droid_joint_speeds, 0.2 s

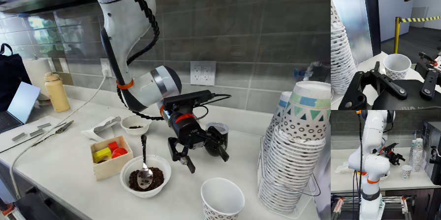R joints -20 26 17 -124 -59 82 -22, 355 -249 147, -59 -77 -24, -79 61 -3, 84. Camera 59 -323 425, 76 50 -41, 53 -85 -4

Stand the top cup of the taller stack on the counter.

[0.00, -0.01, 0.00, -0.01, 0.00, 0.00, 0.01, 0.00]
